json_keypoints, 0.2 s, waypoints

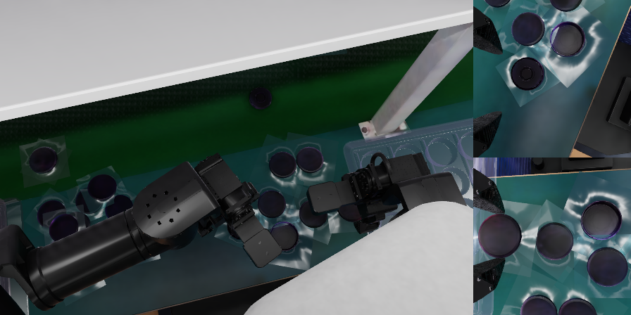R 253 -208 48, 0 0 -100, 100 -1 0, 63. L 292 53 67, -3 -1 -100, -37 93 0, 79. Camera 158 66 888, 29 -7 -95, -23 -97 0
{"right": {"points": [253.3, -207.8, 167.8, 211.4, -207.6, 48.0, 294.0, -208.2, 47.6]}, "left": {"points": [295.5, 53.9, 187.0, 273.6, 99.0, 67.3, 310.1, 7.0, 66.8]}}

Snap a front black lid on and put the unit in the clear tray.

{"right": {"points": [253.3, -207.8, 167.9, 218.4, -207.7, 48.0, 287.1, -208.2, 47.7]}, "left": {"points": [374.8, 173.2, 173.1, 333.6, 206.9, 54.7, 405.3, 138.9, 51.7]}}
